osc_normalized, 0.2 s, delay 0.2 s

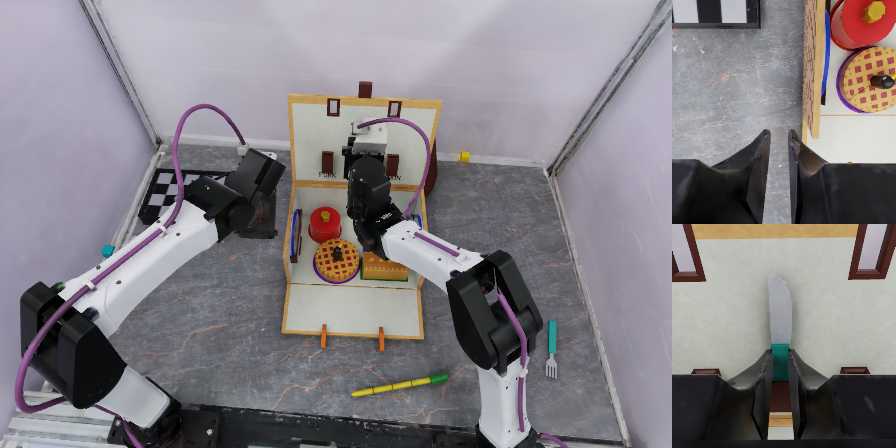R 539 -25 255, 100 4 3, 4 -100 -1, 15. L 350 161 198, 58 3 -81, 4 -100 -1, 15. Camera -83 -12 884, 55 3 -83, 8 -100 2

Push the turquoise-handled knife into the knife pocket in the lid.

[0.000, -0.002, -0.007, 0.000, 0.000, 0.000, 1.00, 0.000, 0.000, 0.000, 0.000, 0.000, 0.000, 0.67]
